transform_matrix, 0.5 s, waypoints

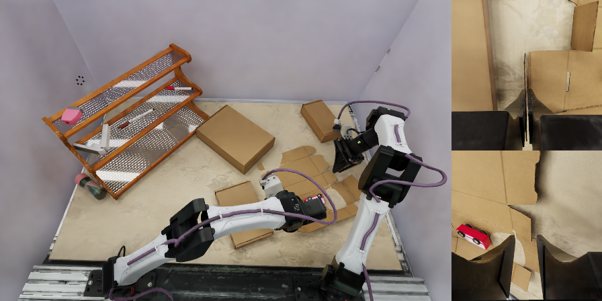R 400 -407 43, 1 49 -87, 33 -83 -46, 29. L 214 -173 29, 55 4 -84, 37 -91 19, 1. Camera -89 -3 856, 56 1 -83, 3 -100 0
right matrix: 0.945 0.326 0.006 0.400 0.282 -0.825 0.490 -0.407 0.165 -0.461 -0.872 0.043; gripper: 0.029
left matrix: 0.751 0.369 0.548 0.214 0.414 -0.909 0.045 -0.173 0.515 0.193 -0.835 0.029; gripper: 0.001

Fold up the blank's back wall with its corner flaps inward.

right matrix: 0.944 0.328 0.012 0.392 0.280 -0.824 0.493 -0.399 0.172 -0.462 -0.870 0.017; gripper: 0.030
left matrix: 0.751 0.369 0.548 0.214 0.414 -0.909 0.045 -0.173 0.515 0.194 -0.835 0.029; gripper: 0.000
